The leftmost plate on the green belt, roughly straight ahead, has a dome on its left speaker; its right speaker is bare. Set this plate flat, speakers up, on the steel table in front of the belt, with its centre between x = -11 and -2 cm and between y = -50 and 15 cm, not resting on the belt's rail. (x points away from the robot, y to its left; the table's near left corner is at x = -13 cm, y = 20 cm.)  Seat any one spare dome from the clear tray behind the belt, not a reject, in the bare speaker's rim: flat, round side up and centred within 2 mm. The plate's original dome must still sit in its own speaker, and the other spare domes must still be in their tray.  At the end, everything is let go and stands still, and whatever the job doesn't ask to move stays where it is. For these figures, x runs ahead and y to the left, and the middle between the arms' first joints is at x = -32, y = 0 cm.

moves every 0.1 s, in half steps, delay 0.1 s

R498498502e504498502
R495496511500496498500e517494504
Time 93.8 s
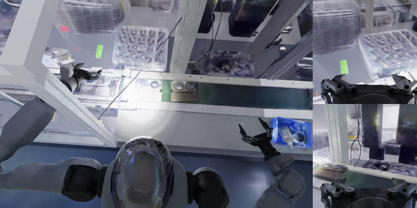C570 R608726317472526592596499529101e575725179 L419730391527559576594501466101e352679257

R488490521500490498500e535488510
R483486534500486498500e552482517
R478484542500484496500e563474522
R471482551499482494500e573466528
R464482556497478494500e584458537
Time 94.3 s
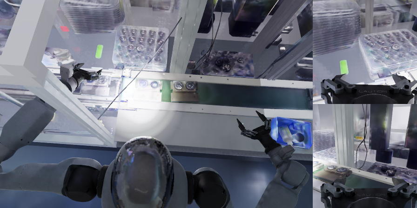C570 R603722325463526589592497539101e586720184 L419730391527559576594501466101e352679257

R454482563497474492500e592452551
R447482568495472492500e595444560
R437484569493470493500e594434573
R429488570493470491500e591426583
R423494568493470491500e584420592
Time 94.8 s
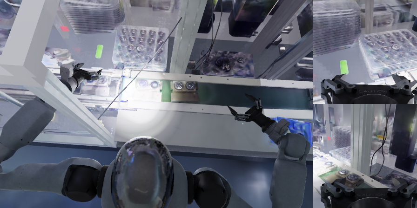C570 R589716342444532576579493561101e609706199 L419730391527559576594501466101e352679257

R414500565491468489500e575416603
R408508562489470489500e564412614
R404510558489470487500e553408621
R401520551487470487500e538406629
R398524547486472485500e522406632
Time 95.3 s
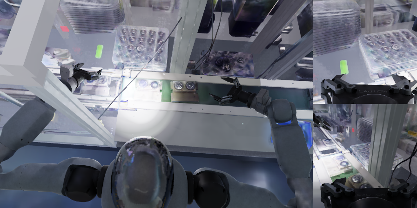C570 R565716358429544555558492581101e626684227 L419730391527559576594501466101e352679257

R398532541486474485500e506410634
R397534535486474485500e492412634
R406536528488476483500e477416627
R408538522488478483500e466424620
R415544515488480483500e458432613
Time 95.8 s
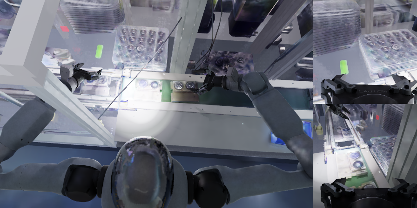C570 R538724367426559532537496593101e625662260 L419730391527559576594501466101e352679257

R419544513490482483500e451440604
R428544508492484485500e446448594
R434540503493484487500e444454582
R446538502493486487500e447464570
R454532503495490488500e452472557
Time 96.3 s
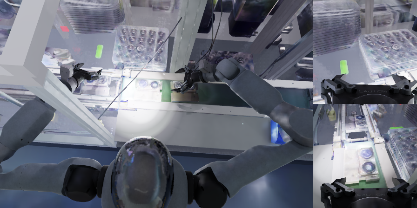C570 R519734369430570515521499598101e613647284 L419730391527559576594501466101e352679257

R464528502497492492500e460478542
R476520499497494494500e471484529
R488514499e484492516
R496506502e493496507
hold
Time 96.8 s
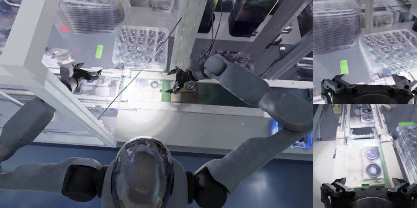C570 R511738369434574510515501599101e605643294 L419730391527559576594501466101e352679257

hold
hold
hold
R475516509500498498478
R451532515500494496478
R439540514500492496484
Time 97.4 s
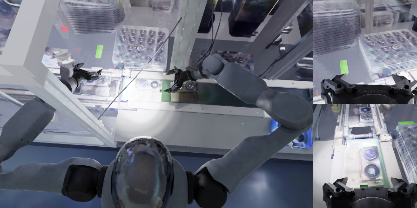C570 R508741370435575509515500599090e603643296 L419730391527559576594501466101e352679257

R463526514
R463524512500496500500
R459526514
R457530511500496498500
R467524510
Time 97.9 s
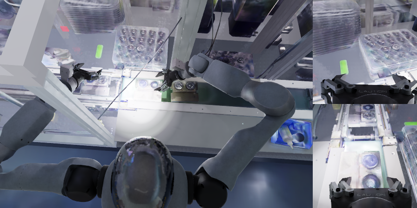C570 R497748373435576507510500599080e594645307 L419730391527559576594501466101e352679257

R475516509500498498500
R483516506
R486516503
R490516501
R490512501
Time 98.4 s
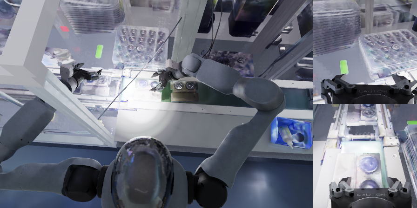C570 R492753375436577506509500600080e589648312 L419730391527559576594501466101e352679257

R490508501
R490508501
R492508501
R492510501
R494506501
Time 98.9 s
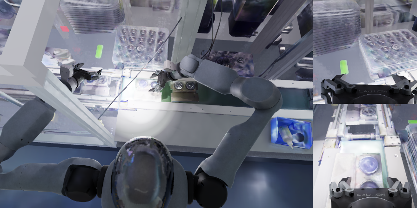C570 R490755375436577506509500600080e587649313 L419730391527559576594501466101e352679257

R496502498
hold
hold
hold
R498500500500498500460
R498500500500498500460
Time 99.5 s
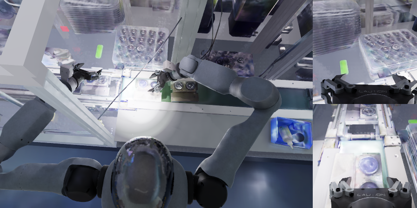C570 R489756375436577506509500600075e587649313 L419730391527559576594501466101e352679257

R500500500500500500465
R500500500500500500473
R500500500500500500473
R500500500500500500473
R500480498
R500458496
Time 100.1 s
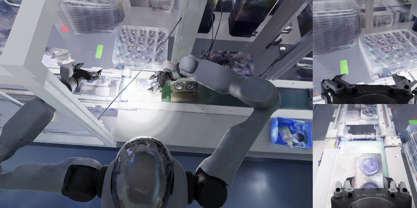C570 R489756375437577505509500600063e587649313 L419730391527559576594501466101e352679257

R496442478
R490436461
R491458471
R491478493
R496490502
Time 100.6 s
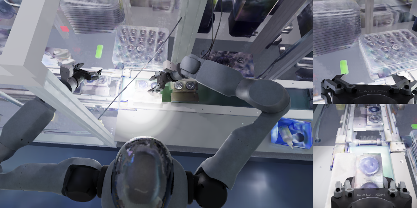C570 R489747369437577505509501600063e590644309 L419730391527559576594501466101e352679257

R496490502
R496490502
R496490504
R496490504
R496492502
R498496502
hold
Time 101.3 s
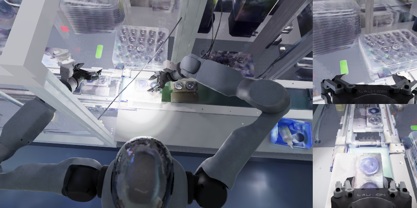C570 R489746370436577505509500600063e591643308 L419730391527559576594501466101e352679257

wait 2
R497500470
R494500440
R492504426
R494508424
R496506424498498500490
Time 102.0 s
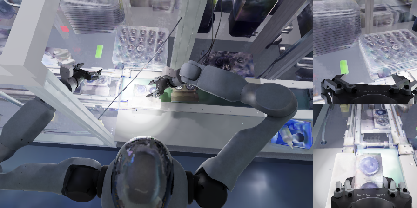C570 R488746360436577506509500600063e594642304 L419730391527559576594501466101e352679257

R494506426
R494506426
R494506422
R494506424498496498490
R494508424
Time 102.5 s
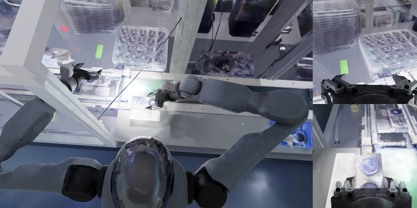C570 R486746343436576505508500600063e600641298 L419730391527559576594501466101e352679257

R496506426
R496508426
R496520440
R497530456
R498532464
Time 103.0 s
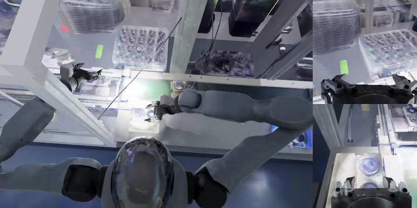C570 R485749329436577505508500600063e603641295 L419730391527559576594501466101e352679257

R499526470
R499522476
R500520484
R501520488
R501518490
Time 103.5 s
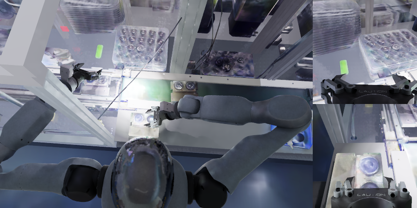C570 R485753324436577505508500600063e603643297 L419730391527559576594501466101e352679257

R501518490
R501518492
R501518492
R501514494
R499510494
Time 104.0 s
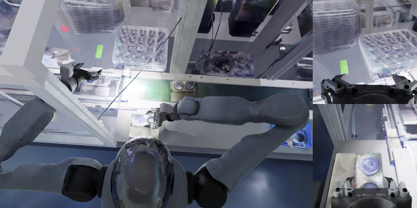C570 R485756323436577504508500600063e602645298 L419730391527559576594501466101e352679257

R499506494
R501506494
R501504494
R502504496
R500504496
R500504496
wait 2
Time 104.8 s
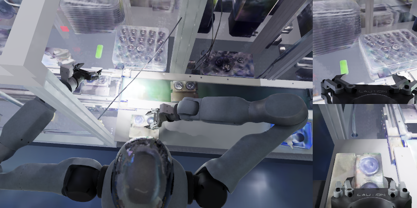C570 R485757323436577504507501600063e602645299 L419730391527559576594501466101e352679257

hold
R500500498500500500516
R500500498500500500516
R502502500500500500513
R504502502
R502502502
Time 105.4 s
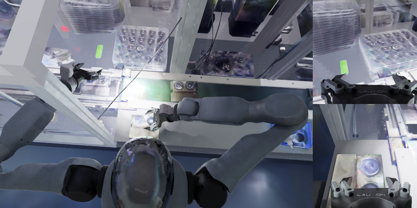C570 R484757323436577504507500600077e602645298 L419730391527559576594501466101e352679257

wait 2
R502478502
R502456502500500502500
R501430510503498514500
R505424514502500522500
R506454515504502516500
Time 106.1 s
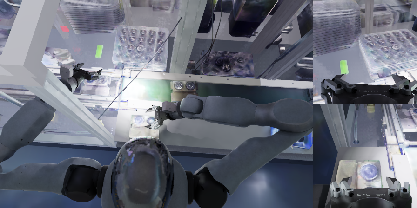C570 R485747323431573504506501600077e606643293 L419730391527559576594501466101e352679257

R503486508
hold
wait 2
R497500514500502500500e495498507
R494502557502512500500e484498522
R490504618504528500500e470498541
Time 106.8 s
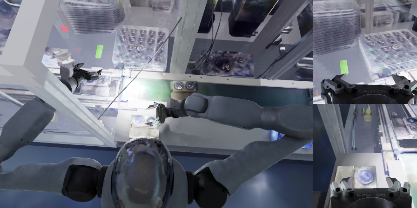C570 R485744327428569507509500600077e608644290 L419730391527559576594501466101e352679257

R487506666506540501500e456502559
R485508705510548503500e441508573
R486508729510556503500e428516582
R489506736510560503500e418524585
R490504730509562505500e412534584
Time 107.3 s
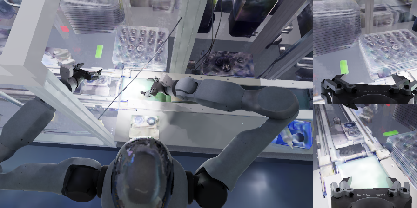C570 R482745375437566540550495587077e594646306 L419730391527559576594501466101e352679257

R492506710507564505500e408542578
R493510682503562506500e405548570
R489514646499558508500e408550558
R494520611497552508500e416548547
R492524575495542507500e429542534
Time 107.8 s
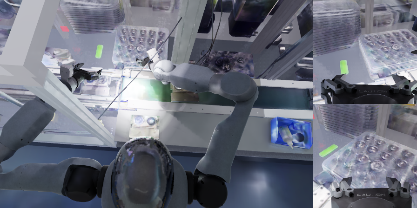C570 R481748422466563570589497546077e572656323 L419730391527559576594501466101e352679257

R495522549494532505500e446534524
R495512527496520502500e467522513
R497504512500508502500e486510505
R496500502
hold
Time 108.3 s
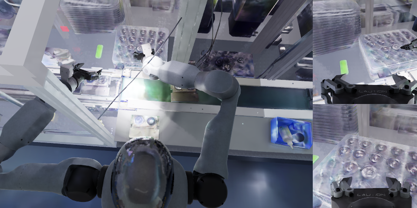C570 R480752431479564574596500527077e562662328 L419730391527559576594501466101e352679257

R498502498
hold
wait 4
R494516519500500500478
R492528535500500500478
R498530540500500498484
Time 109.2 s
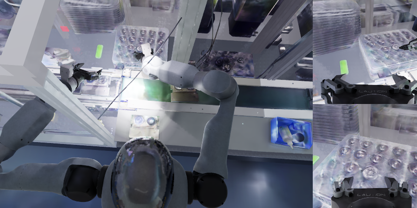C570 R478754433478564573596501528065e560664329 L419730391527559576594501466101e352679257

R504520538500500498495e491542507
R503514530e496542504
R502512520
R502508516
R497508512
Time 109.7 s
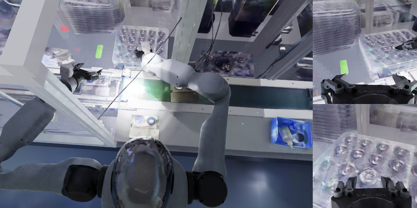C570 R478759439478565573596500528055e557672330 L419730391527559576594501466101e352679257

R499510510e502528500
R501510510e504532500
R503510510
R505506512
R501504510
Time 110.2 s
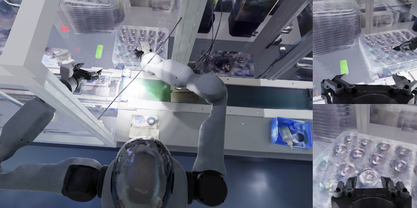C570 R477762441478565573596500528055e556677330 L419730391527559576594501466101e352679257

R499504506
Re504514500
Re506512499
R504502500
R506502499
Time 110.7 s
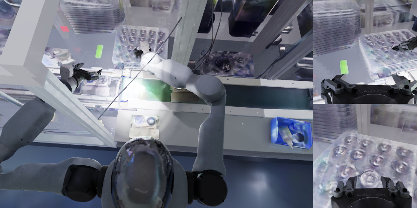C570 R477762442478564573596500529055e556679331 L419730391527559576594501466101e352679257

R506502499
R506502499
R504502500
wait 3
R502502500500502500494
R502502500500500500494
R498502500500500500488
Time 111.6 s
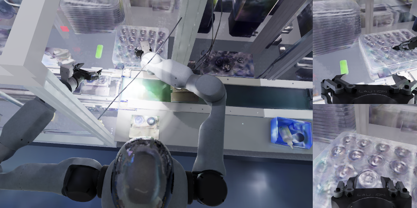C570 R477762442479564574596500528052e556679330 L419730391527559576594501466101e352679257

R500502500500500500488
R500502500500500500488
R500502500500500500488
R502502500500500500494
R502502500500500500494
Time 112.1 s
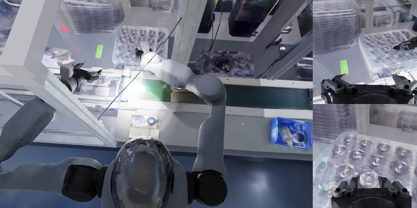C570 R477762442478564573596500528043e556679330 L419730391527559576594501466101e352679257

R502490500500500500494
R500478500500500500504
R496450466502492502500
R487424435506484503500
R481412419509480505500e582458475
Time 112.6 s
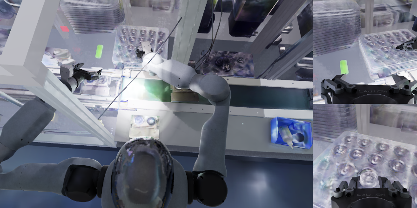C570 R479758438477564573595500531043e561676329 L419730391527559576594501466101e352679257

R473414414509478505500e577464472
R478446446506486503500
R482470482504494502500
R488486499
R492486503
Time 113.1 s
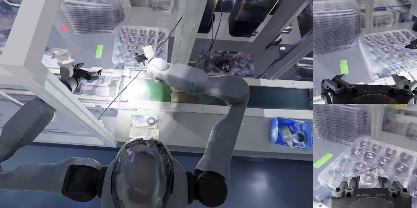C570 R477747425468561572591500541043e573669325 L419730391527559576594501466101e352679257

R492484503
R492484503
R492488503
R496494500
R498496500
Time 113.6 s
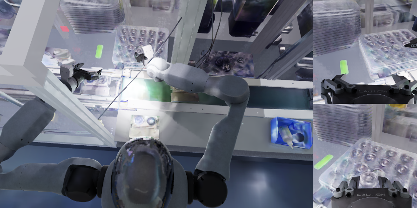C570 R476745425468561573591500541043e573669325 L419730391527559576594501466101e352679257

hold
hold
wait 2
R502500496500498502500e506500497
R503500486500490502500e521502492
R507500471502482502500e541506484
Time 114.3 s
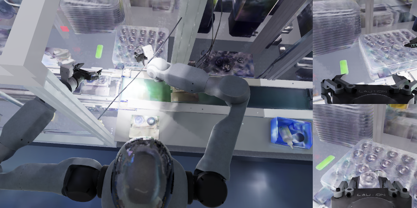C570 R475745424465560572590501543043e575669324 L419730391527559576594501466101e352679257

R509502451502474502500e560510474
R508506425500466504500e572512462
R510506402500462504500e583512451
R515506378500458502500e590514440
R515508352500452502500e591516428
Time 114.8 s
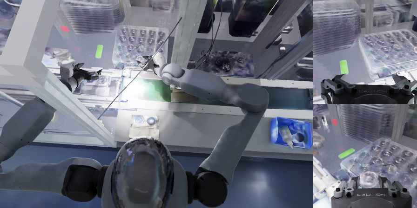C570 R478744407445557561574501567043e592671315 L419730391527559576594501466101e352679257

R521508335500452500500e592514418
R528510322498452498500e585514411
R529508312498452498500e579514405
R537510313497454494500e570512402
R537512317497458492500e558510403
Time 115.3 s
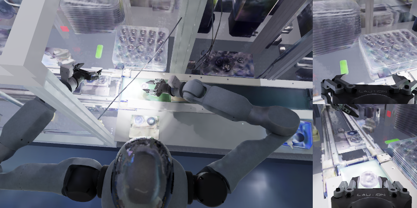C570 R485745364425558531538500592043e613674293 L419730391527559576594501466101e352679257

R537508335497464492500e547508409
R535510354495468492500e538508420
R530508382497474494500e527506433
R523508413499482494500e519504450
R512506446500490496500e511502471
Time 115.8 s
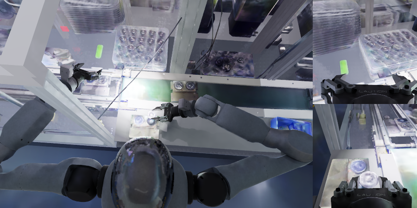C570 R494747327423563508510500600043e624676273 L419730391527559576594501466101e352679257

R504504477e503502490
R501504494
R502504498
R502504498
R502504498
hold
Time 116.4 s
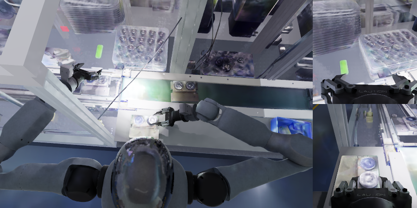C570 R495748323424564505507500600043e625676270 L419730391527559576594501466101e352679257

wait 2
R496512500
R492520501
R490522501
R494518503
R494514503
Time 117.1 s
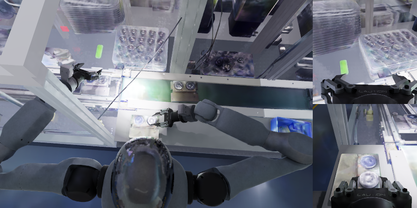C570 R494751322424564505507500600043e624677272 L419730391527559576594501466101e352679257

R494512503
R496508500
R498508502
R498510502
R498512502
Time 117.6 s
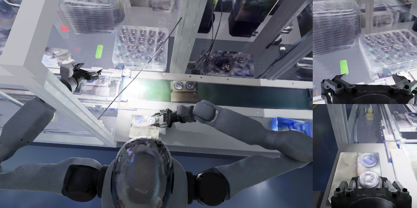C570 R493754323424564505507500600043e624678273 L419730391527559576594501466101e352679257

R498508502
R498504502
hold
hold
R500500502500500500514
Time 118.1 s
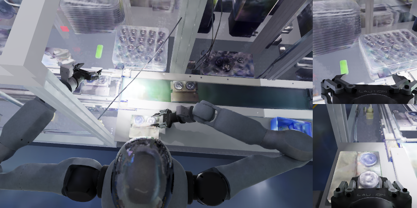C570 R493755323424564505507500600043e624678274 L419730391527559576594501466101e352679257

R500500502500500500511
R500502500500500500508
hold
hold
hold
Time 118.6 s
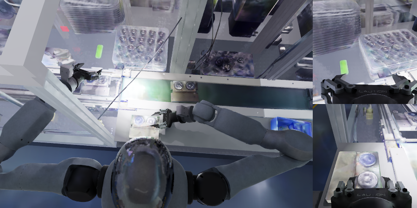C570 R493755323424564505507500600053e624678273 L419730391527559576594501466101e352679257

hold
R500492498
R500482498
R520460500
R541444504
R551440507
R551440503
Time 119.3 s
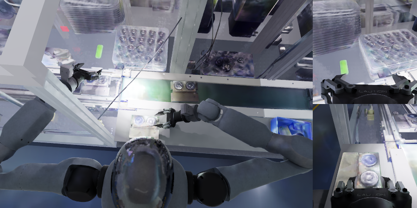C570 R499748321424565504506501600053e626676267 L419730391527559576594501466101e352679257

R529460505
R507482507
R498492502
R498492502
R498494502
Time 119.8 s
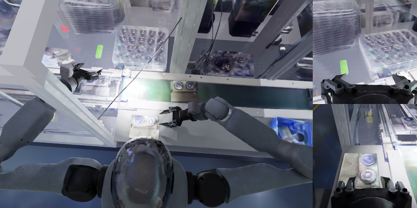C570 R504742322424565505507500600053e627675260 L419730391527559576594501466101e352679257

hold
hold
hold
hold
hold
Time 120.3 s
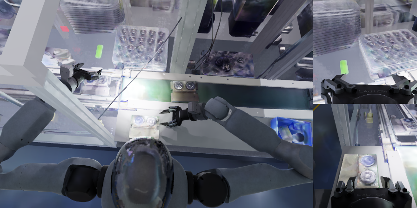C570 R503742322424564505507500600053e627675260 L419730391527559576594501466101e352679257

hold
hold
hold
hold
hold
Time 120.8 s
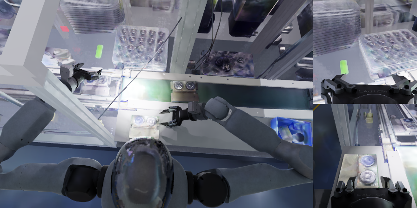C570 R503742322424564505507500600053e627675260 L419730391527559576594501466101e352679257

hold
hold
hold
hold
hold
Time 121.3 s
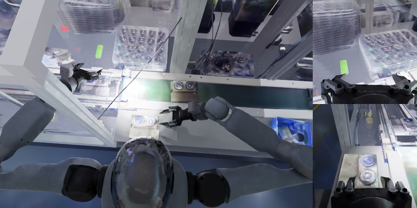C570 R503742322424564505507500600053e627675260 L419730391527559576594501466101e352679257

done
